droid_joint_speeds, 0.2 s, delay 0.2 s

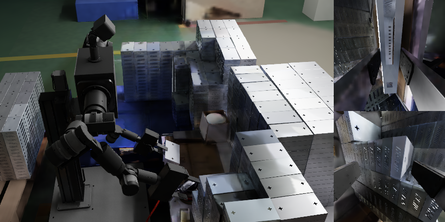R joints 89 24 32 116 -83 -29 -91, 364 -546 327, 84 12 -53, 53 7 85, 85. L joints -65 -113 153 -58 103 58 -7, 325 2 67, 86 -15 -48, -47 8 -88, 28. Camera 132 -1553 1416, 11 82 -56, 99 -13 0

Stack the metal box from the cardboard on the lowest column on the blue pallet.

[0.00, 0.00, 0.00, 0.00, 0.00, 0.00, 0.00, 0.00, 0.32, 0.60, 0.14, -1.01, 0.09, 0.05, 0.26, 1.00]
